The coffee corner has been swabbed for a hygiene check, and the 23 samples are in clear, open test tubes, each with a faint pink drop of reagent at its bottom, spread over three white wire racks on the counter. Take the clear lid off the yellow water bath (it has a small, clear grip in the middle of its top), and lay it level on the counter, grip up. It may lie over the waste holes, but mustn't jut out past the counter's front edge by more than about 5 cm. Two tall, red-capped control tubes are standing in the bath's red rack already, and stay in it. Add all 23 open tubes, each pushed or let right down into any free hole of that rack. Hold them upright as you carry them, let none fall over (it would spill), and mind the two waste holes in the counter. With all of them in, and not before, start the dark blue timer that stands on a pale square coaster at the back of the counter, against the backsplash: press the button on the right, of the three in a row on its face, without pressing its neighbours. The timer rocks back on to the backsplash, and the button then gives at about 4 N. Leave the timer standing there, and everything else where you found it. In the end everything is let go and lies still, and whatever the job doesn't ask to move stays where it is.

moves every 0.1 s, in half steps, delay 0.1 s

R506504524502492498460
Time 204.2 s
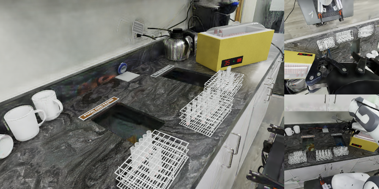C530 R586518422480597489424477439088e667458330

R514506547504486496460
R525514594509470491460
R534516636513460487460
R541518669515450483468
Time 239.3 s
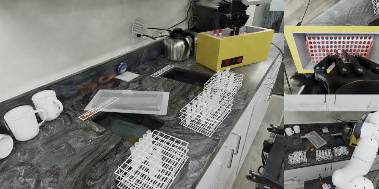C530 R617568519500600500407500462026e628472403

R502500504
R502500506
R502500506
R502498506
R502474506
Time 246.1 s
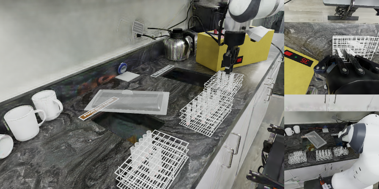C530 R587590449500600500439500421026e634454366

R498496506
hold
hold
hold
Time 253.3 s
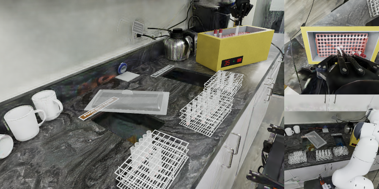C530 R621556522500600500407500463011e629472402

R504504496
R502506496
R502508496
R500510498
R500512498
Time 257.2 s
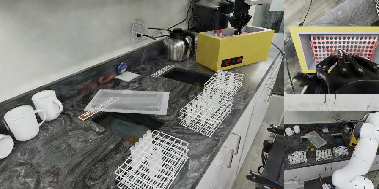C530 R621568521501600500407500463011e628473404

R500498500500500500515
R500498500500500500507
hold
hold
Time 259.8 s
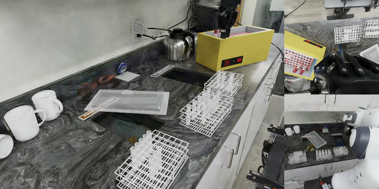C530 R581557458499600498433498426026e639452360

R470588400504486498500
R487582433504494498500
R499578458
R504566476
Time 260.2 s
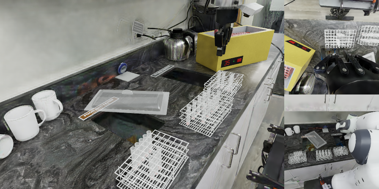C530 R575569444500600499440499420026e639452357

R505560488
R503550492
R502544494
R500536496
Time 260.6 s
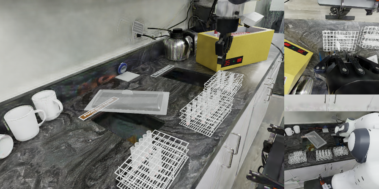C530 R576576442499600500440499420026e638452359

R500530496
R500526494
R500524494
R500520494
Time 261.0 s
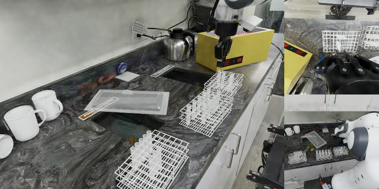C530 R576579443500600500440500420026e636452360

R500516494
R500514494
R500514494
R500512494
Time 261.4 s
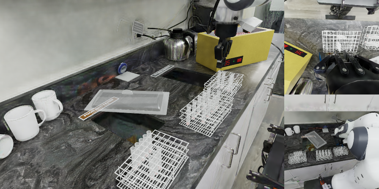C530 R575580443500600500440500420026e636453361

R502508496
R504504500
R504500502
R504498504
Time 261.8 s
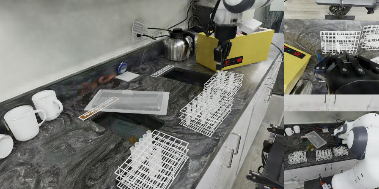C530 R575582441500600499438500421026e635453361

R504498504
hold
hold
hold
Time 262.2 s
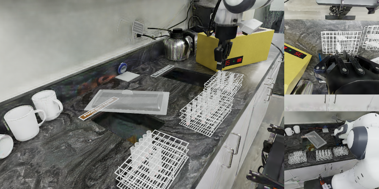C530 R576582442500600500438500421026e636453361

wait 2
R498508500
R498516500
R498526500
R500536500
R500540500
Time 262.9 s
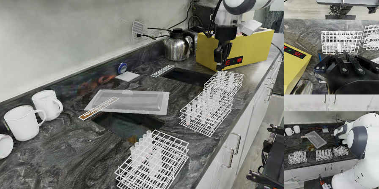C530 R575583442500600500439500421026e635453362

R500540500
R500532500
R498526500
R498516500
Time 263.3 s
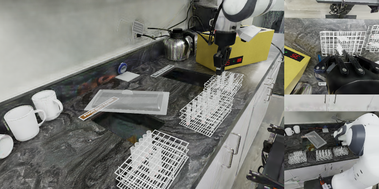C530 R576588442501600500438501421026e633453364

R498510498
R498506498
R498504498
R498504498
R500504498
R500504498
R500504498
hold
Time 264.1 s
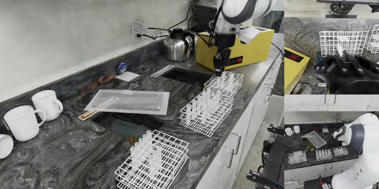C530 R576589442501600500439501421026e632454365

hold
hold
hold
hold
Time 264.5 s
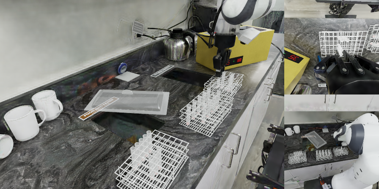C530 R576589442501600500438500422026e632454365

R498500500500496500473
R500500500500496500473
R500500500500498500477
R500500500500498500486
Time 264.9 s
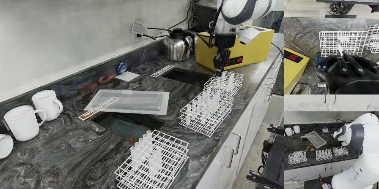C530 R575589442501600500439500421013e632454365

R500500500500500500488
R500500500500500500488
R500500500500500500488
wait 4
R504482502
R508464501
R508444501
R510426499
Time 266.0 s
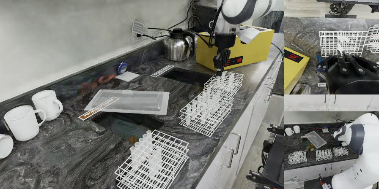C530 R575589442500600500439500421011e632454365

R510416497
R510410497
R512412497
R512412499
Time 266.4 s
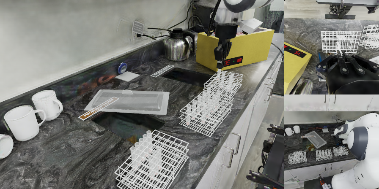C530 R575580442499600500439500421011e637452360

R514396501
R516378503
R535364536500506496490
R555356568502514496490
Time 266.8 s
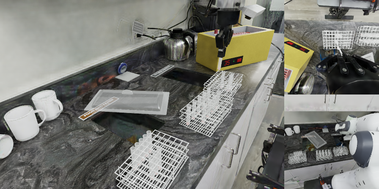C530 R575567442498600499439498421011e641452355

R580368606502520494490
R594386629500524494490
R599404643499526492490
R598418653497526490490
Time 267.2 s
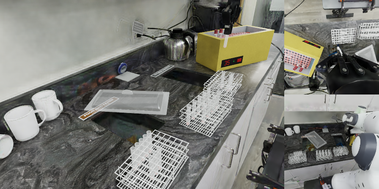C530 R584548456496600501432498427011e644452354

R596442661495528490490
R597462667495530490490
R597480669493530490490
R595490671493530492490
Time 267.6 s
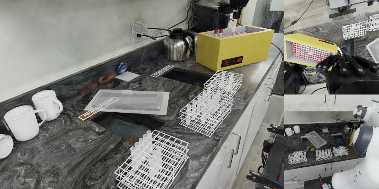C530 R599539478497600503422499438011e640453364

R593492672493530492490
R593494674494530494490
R589494666494530494490
R584496660494530496490
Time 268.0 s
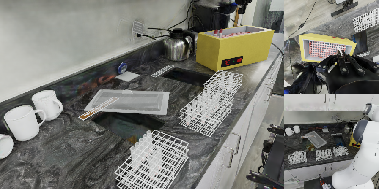C530 R613538501498600503413500451011e634458381

R568522633494522494490
R552546606494516494490
R529562568494508494490
R515564539494504496490
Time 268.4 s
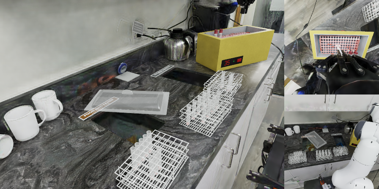C530 R624543519499600502408500461011e630467397

R508552521
R505538516
R507524512
R507518508
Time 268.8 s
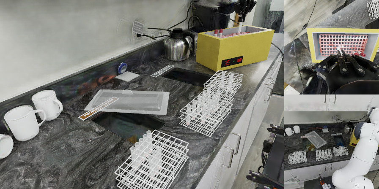C530 R624552522500600500408500462011e629472402

R508514505
R508514503
R508512501
R508510501
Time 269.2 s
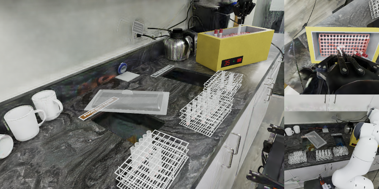C530 R624554523501600500408501462011e628473403

R508506499
R508504499
R506502500
R506500500
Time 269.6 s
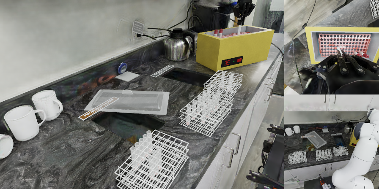C530 R624556523501600500408501462011e628473403

R506500500
R506500500
hold
hold
hold
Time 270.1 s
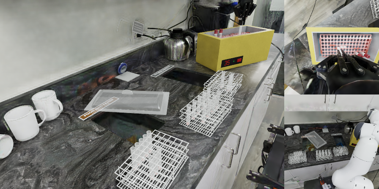C530 R626556523501600500407501462011e629473404

R496500498
hold
hold
hold
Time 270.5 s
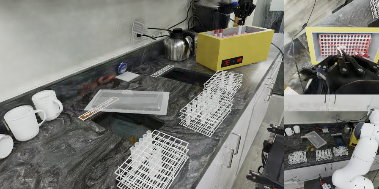C530 R625556523500600500407500462011e629473404

hold
R502500498
R502502498
R502504498
R502508498
R500510498
R500510498
R500512498
R500514498
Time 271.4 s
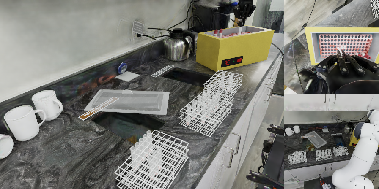C530 R625557523500600500407500462011e629473404

R500518498
R500520500
R500514500
R500516500
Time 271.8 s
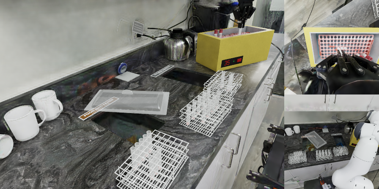C530 R625559522500600500407500462011e629473404

R500518500
R498518500
R498520500
R498520500
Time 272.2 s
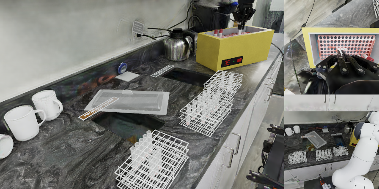C530 R625561522500600500407500462011e629473404

R498520500
R498522502
R498522502
R500522502
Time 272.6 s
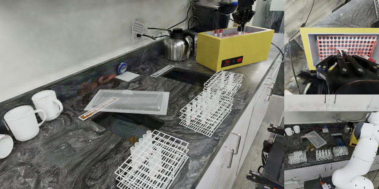C530 R625564522500600500407500462011e629473404

R500522502
R498524502
R498522502
R498516502
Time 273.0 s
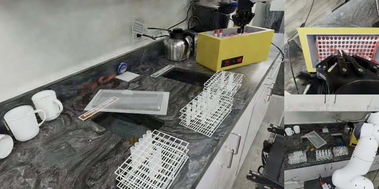C530 R625566522500600500407500463011e628473404

R498512502
R498506502
R498506502
R498504502
R498504502
R500504502
R500504502
R500504502
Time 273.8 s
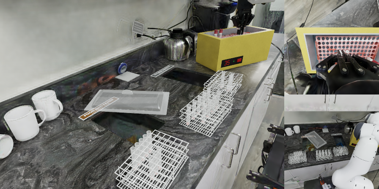C530 R625568522500600500407500463011e628474404

hold
hold
hold
hold
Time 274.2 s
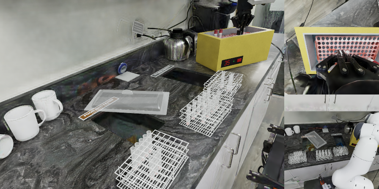C530 R625568522500600500407500462011e628474405

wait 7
R500498502500500500515
R500498502500500500515
R500498502500500500515
R500500502500500500507
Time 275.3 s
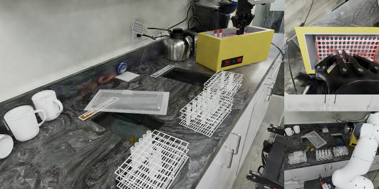C530 R625568522500600500407500462023e628474405

hold
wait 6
R500474498
R500448498
R488406477
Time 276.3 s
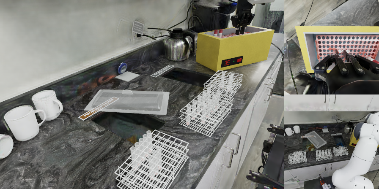C530 R625567523500600500407500462027e628474404

R478372453498498500500
R453386401498488500500
R435414356498478498500
R422452319498472496500
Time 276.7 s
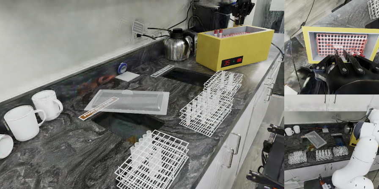C530 R620553519499600501409500458027e629470399

R417480296498470496500
R416494288500468498500
R416498288502468500500
R418512287502470500500
